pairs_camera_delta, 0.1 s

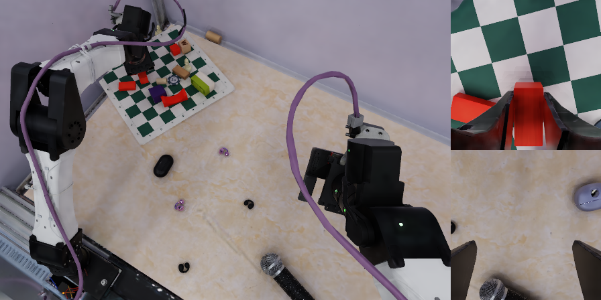R 212 81 580, 15 -19 97, 96 24 -10, 87. L -261 -250 883, -26 -21 94, 93 -32 19, 24. Camera 753, 1 -40 -92

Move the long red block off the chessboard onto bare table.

R: position x=+0 y=+0 z=+0 rotation rx=+0.1 ry=-0.1 rz=+0.0 | L: position x=+10 y=-32 z=-56 rotation rx=+2.5 ry=+1.0 rz=+0.1 grip=-24
